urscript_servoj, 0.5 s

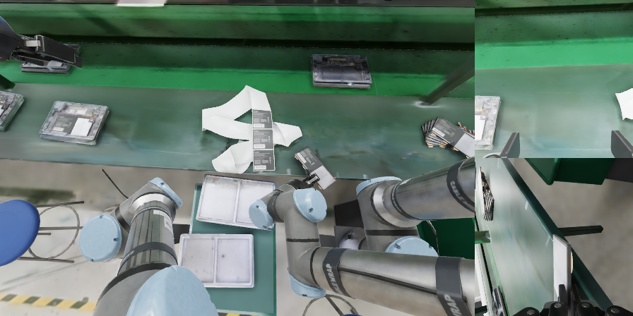R joints 5 -97 -141 -85 64 251, 241 -234 38, 50 -68 -54, -32 44 -84, 7. L joints -45 -53 -110 -87 70 43, 370 441 431, 48 0 -88, -2 -100 -1, 87. Camera 51 15 753, 33 6 -94, 7 -100 -4
servoj([0.0797, -1.6999, -2.4542, -1.4813, 1.1097, 4.3883]) # right
rq_move(235) # right
servoj([-0.7792, -0.9180, -1.9134, -1.5139, 1.2251, 0.7447]) # left
rq_move(1) # left

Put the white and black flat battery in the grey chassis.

servoj([0.0607, -1.5854, -2.4386, -1.6040, 1.0955, 4.3751]) # right
rq_move(255) # right
